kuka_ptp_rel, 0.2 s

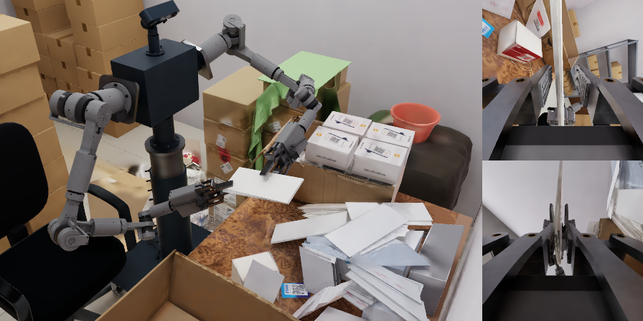R joints -91 72 36 -99 56 -61 57, 399 -174 213, 78 45 43, 32 30 -90, 12. L joints 15 85 -42 -65 -108 40 -26, 511 -133 274, 0 -95 -32, -33 -30 90, 30. Camera 1065 -1094 1091, -46 68 -56, 83 56 0

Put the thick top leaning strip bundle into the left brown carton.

R: GRIP(0.0)
L: PTP_REL {A1 0.13, A2 -0.17, A3 0.10, A4 -0.30, A5 0.22, A6 -0.40, A7 -0.37}
L: GRIP(29.4)
